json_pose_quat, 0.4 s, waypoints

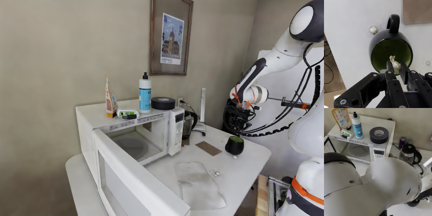R 269 -412 161, 0 0 -100, 91 -41 0, 17. Camera 193 550 544, 57 -77 -28, -79 -61 4
{"arm": {"position": [0.269, -0.412, 0.161], "rotation": [0.002, -0.841, -0.542, 0.000], "gripper": 0.017}}

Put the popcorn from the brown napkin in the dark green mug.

{"arm": {"position": [0.268, -0.416, 0.121], "rotation": [0.003, -0.841, -0.540, 0.000]}}
